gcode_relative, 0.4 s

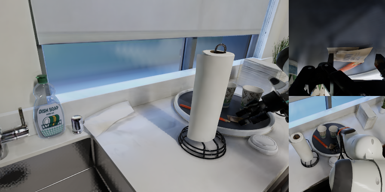R 598 -90 33, 46 54 -71, -76 65 0, 68. Camera 140 548 416, 84 -36 -41, -38 -92 5

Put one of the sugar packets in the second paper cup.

G91 G1 X0.5 Y-0.3 Z-0.2 A0.0 B-0.2 C0.0 S38.2
